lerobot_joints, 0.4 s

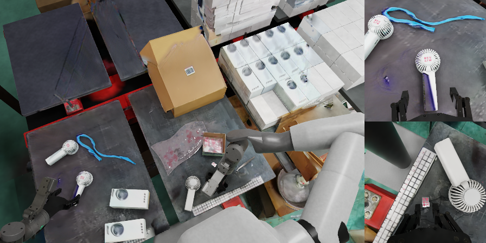R joints 93 58 -124 -118 26 13 47, 235 -117 40, -22 40 -89, 87 49 0, 21. L joints 0 63 -3 -91 -24 37 -57, 448 395 79, 48 -43 -76, -66 -75 0, 72. Camera 121 66 1043, 39 -18 -90, -42 -91 0
{"right_j1.pos": 93.3, "right_j2.pos": 57.9, "right_j3.pos": -124.1, "right_j4.pos": -118.3, "right_j5.pos": 26.2, "right_j6.pos": 13.2, "right_j7.pos": 47.3, "right_grip.pos": 29, "left_j1.pos": 0.3, "left_j2.pos": 63.2, "left_j3.pos": -2.7, "left_j4.pos": -90.8, "left_j5.pos": -23.6, "left_j6.pos": 36.7, "left_j7.pos": -56.9, "left_grip.pos": 100}

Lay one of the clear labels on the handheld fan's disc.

{"right_j1.pos": 92.7, "right_j2.pos": 54.6, "right_j3.pos": -124.3, "right_j4.pos": -119.1, "right_j5.pos": 25.4, "right_j6.pos": 17.3, "right_j7.pos": 46.0, "right_grip.pos": 30, "left_j1.pos": 0.3, "left_j2.pos": 63.2, "left_j3.pos": -2.7, "left_j4.pos": -90.8, "left_j5.pos": -23.6, "left_j6.pos": 36.7, "left_j7.pos": -56.9, "left_grip.pos": 100}
